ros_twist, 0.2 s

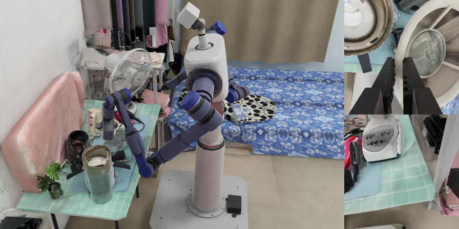R 323 -425 162, 83 6 -56, -9 -97 -23, 82. L 464 273 309, 25 -39 -89, 25 -86 44, 6. Base. Camera -68 1635 1388, 13 -82 -56, -99 -15 0

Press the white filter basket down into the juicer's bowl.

right_twist: {linear: {x: 0.000, y: 0.000, z: 0.000}, angular: {x: 0.00, y: 0.00, z: 0.00}}
right_gripper: {position: 0.082}
left_twist: {linear: {x: 0.059, y: 0.172, z: 0.123}, angular: {x: -0.03, y: -0.01, z: 0.11}}
left_gripper: {position: 0.000}
cmd_vel: {linear: {x: 0.000, y: 0.000}, angular: {z: -0.01}}
